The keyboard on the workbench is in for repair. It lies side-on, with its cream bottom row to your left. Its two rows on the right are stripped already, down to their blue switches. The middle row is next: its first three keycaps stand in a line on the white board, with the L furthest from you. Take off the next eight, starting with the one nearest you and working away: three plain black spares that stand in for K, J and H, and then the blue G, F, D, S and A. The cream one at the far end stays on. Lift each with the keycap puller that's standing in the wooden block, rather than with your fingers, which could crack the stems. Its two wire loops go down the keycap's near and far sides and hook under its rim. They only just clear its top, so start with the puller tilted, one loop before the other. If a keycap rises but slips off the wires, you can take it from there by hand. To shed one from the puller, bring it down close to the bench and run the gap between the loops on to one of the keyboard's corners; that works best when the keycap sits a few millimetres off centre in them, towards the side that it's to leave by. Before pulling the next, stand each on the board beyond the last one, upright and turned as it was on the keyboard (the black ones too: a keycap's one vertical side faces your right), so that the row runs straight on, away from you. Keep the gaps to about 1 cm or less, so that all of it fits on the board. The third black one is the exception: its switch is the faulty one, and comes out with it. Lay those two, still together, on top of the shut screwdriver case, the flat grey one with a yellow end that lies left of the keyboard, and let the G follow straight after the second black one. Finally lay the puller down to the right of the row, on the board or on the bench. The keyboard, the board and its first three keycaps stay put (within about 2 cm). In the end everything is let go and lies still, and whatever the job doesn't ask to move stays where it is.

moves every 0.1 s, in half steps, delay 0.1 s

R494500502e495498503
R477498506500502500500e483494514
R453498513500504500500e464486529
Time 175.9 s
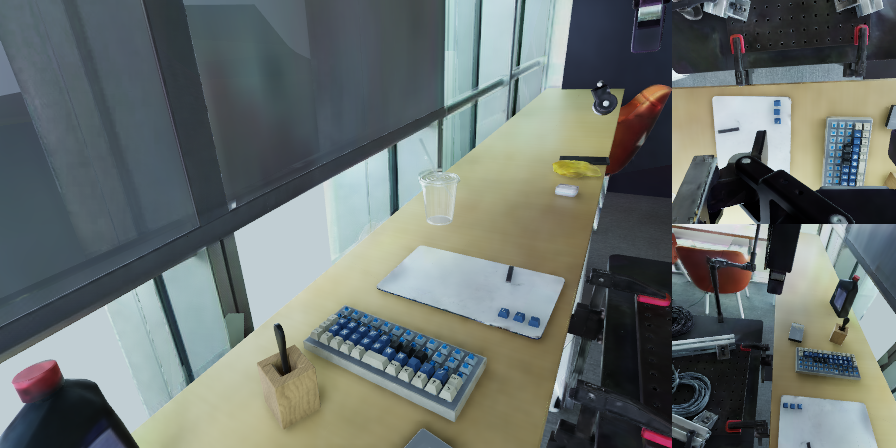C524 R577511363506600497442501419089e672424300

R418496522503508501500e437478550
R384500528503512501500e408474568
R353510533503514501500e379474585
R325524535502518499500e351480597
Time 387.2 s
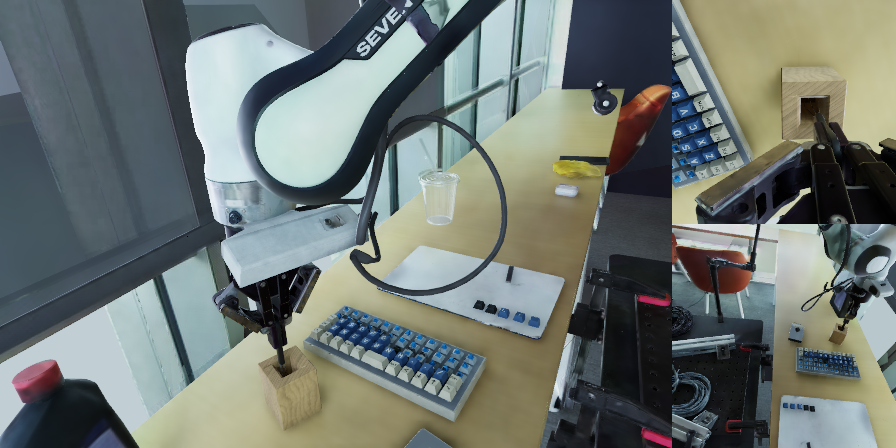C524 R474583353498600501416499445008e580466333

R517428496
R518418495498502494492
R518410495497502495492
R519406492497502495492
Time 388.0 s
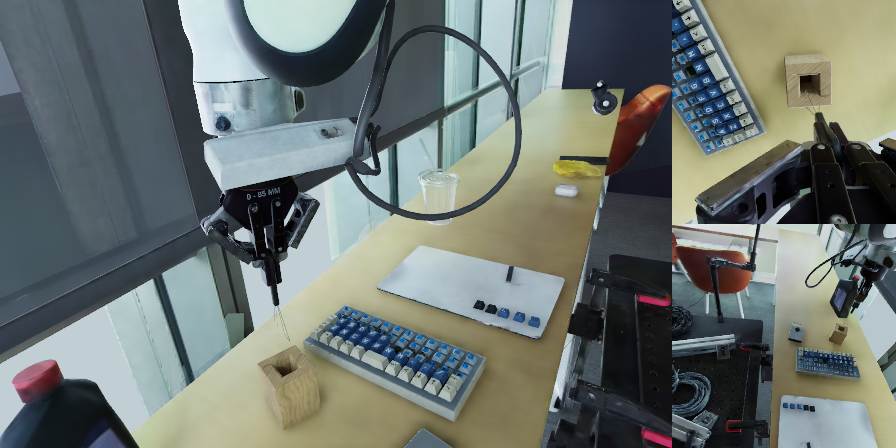C524 R476562355496600502412497453008e588453332

R583520523497552514492
R584522520497552514492
R582518517496552515492
R579514514497554517492
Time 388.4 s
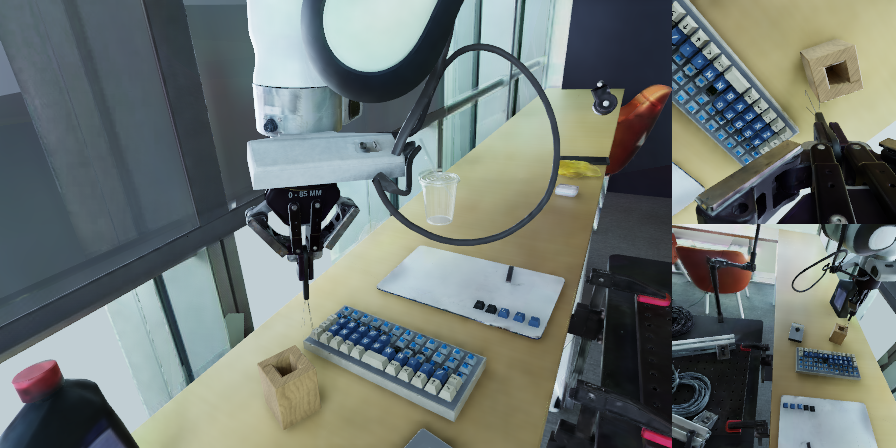C524 R485565360490599504403491476008e594446331

R577514513497554517492
R577514513497554517492
R574514510499552516492
R572514509499552516493
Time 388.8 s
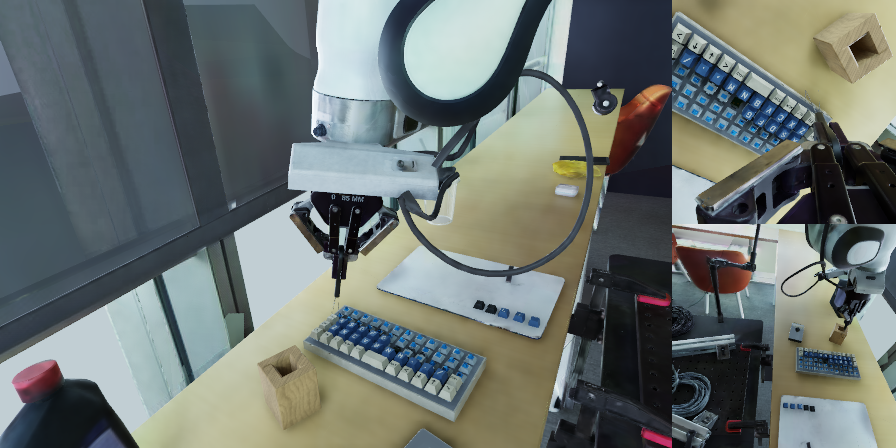C524 R496568364483598507402482503008e599440330

R568514507499552516492
R563514508497552517493
R561514507497552517493
R559514508497552517493
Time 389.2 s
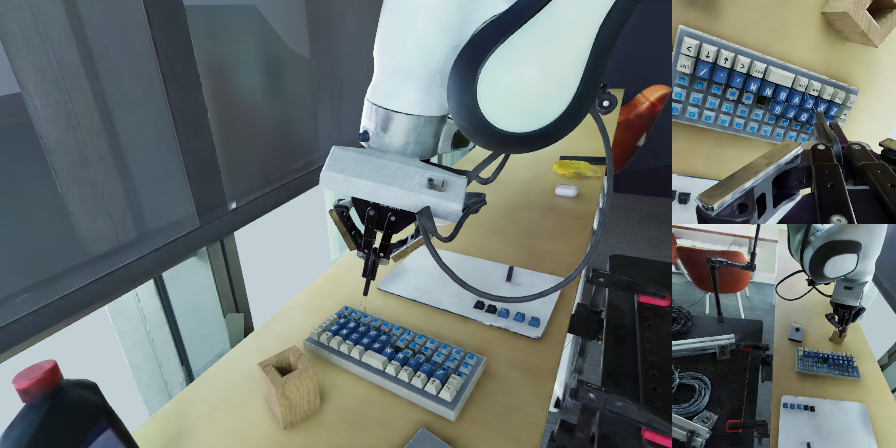C524 R505572368477597513408475529008e603437328

R552520506499548516492
R543522502499540513492
R532522500500532510493
R521518498498524508493
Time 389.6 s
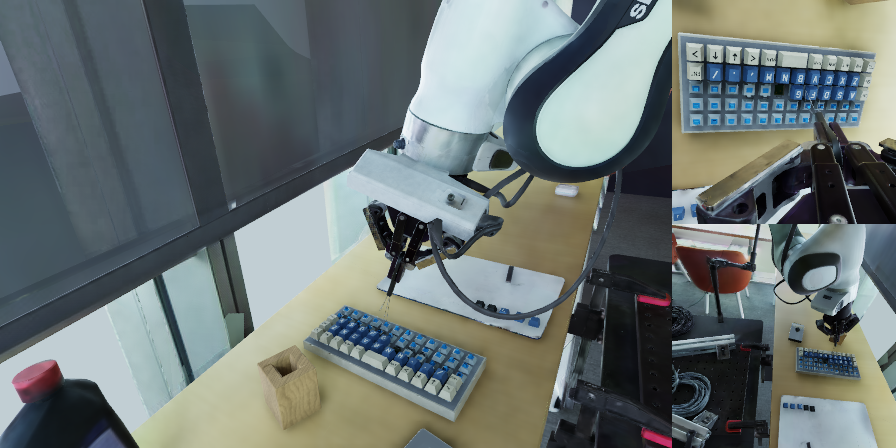C524 R514575370474595519419468549008e604436325

R508518497499516506492
R499520498498510504493
R493522497
R490526500
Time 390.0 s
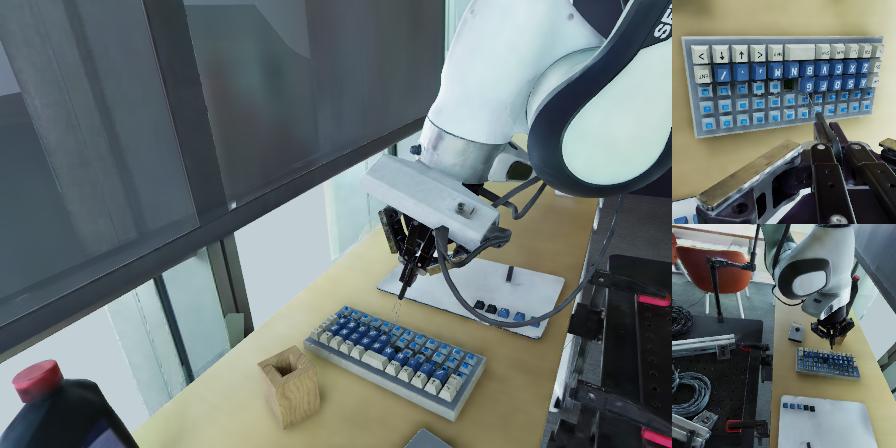C524 R517577370473594520424467556008e603436324

R489530498
R488530496
R486526497
R485520496
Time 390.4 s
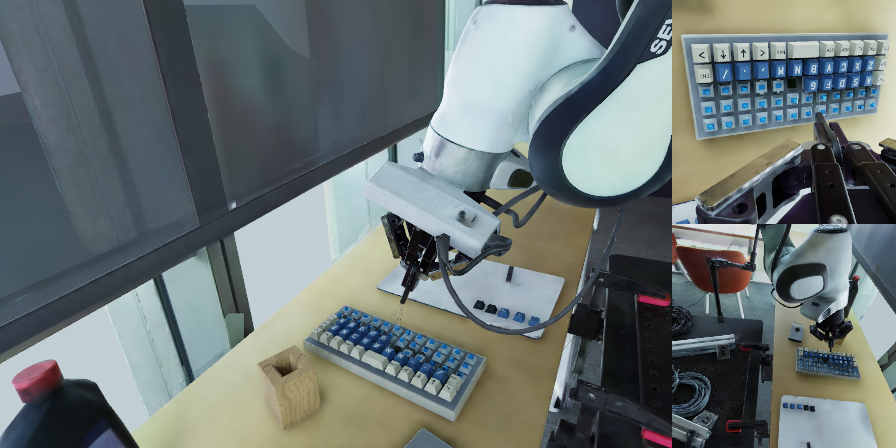C524 R518579371474594521425466557008e602437324

R483514497
R483512497
R483510497
R483510497
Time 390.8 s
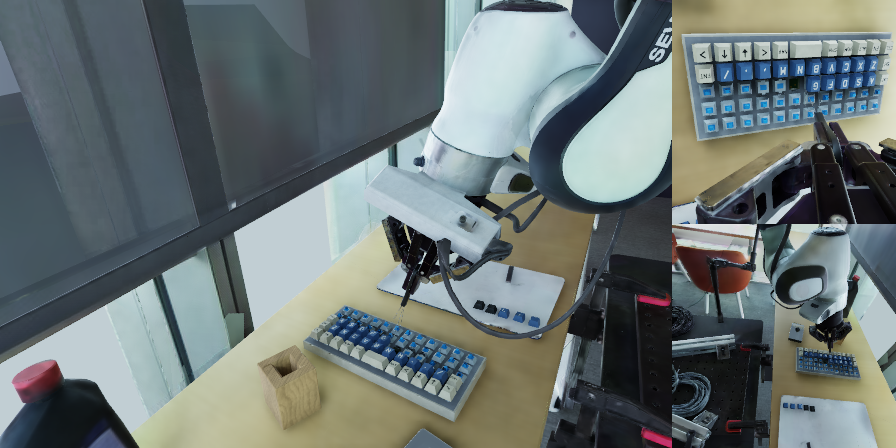C524 R518580370474594521425466557008e601438324

R484510499
R487508502
R488506503
R492502503
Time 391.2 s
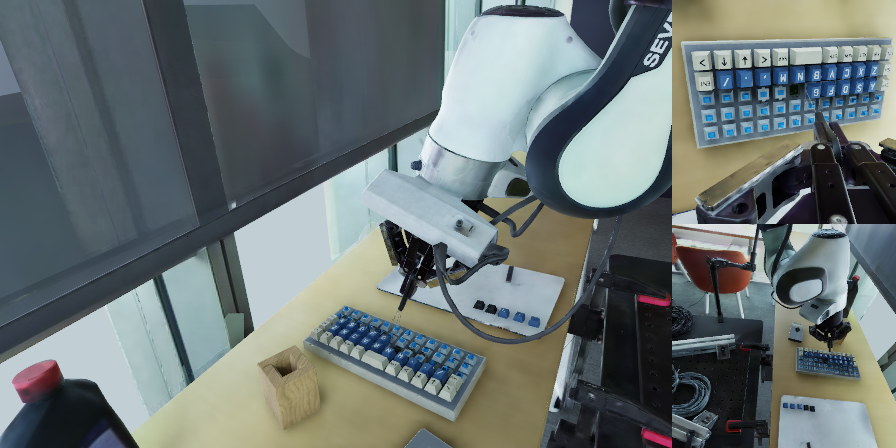C524 R517581370473594520425466557008e601438324

R497500502
hold
hold
hold
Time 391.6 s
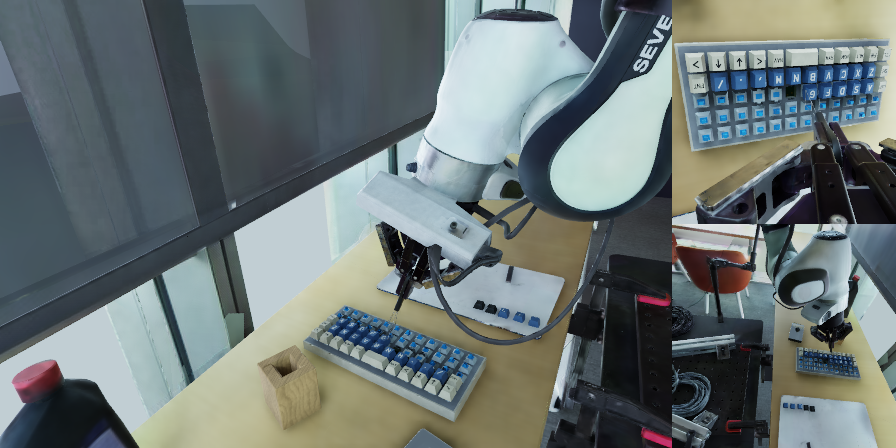C524 R516581370473594520425466557008e600439325

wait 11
R503504501500502500493
R503510501
R504516502
R504516502
R503516501
R501514502
R498512501
